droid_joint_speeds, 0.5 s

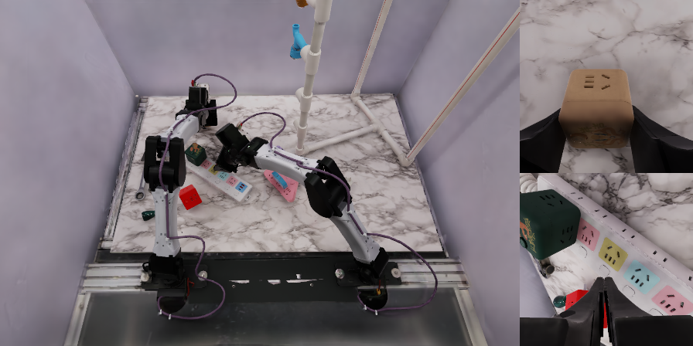R joints 50 136 115 -29 1 67, 366 182 73, 42 49 -76, -16 -79 -59, 0. L joints -7 136 107 -12 -7 -6, 609 253 45, 75 4 -66, 4 -100 -2, 58. Camera -168 40 952, 50 -1 -87, -1 -100 0

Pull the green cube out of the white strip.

[0.01, 0.25, 0.37, -0.08, 0.00, 0.00, 1.00, 0.00, 0.01, -0.02, 0.03, -0.02, -0.01, 0.06]
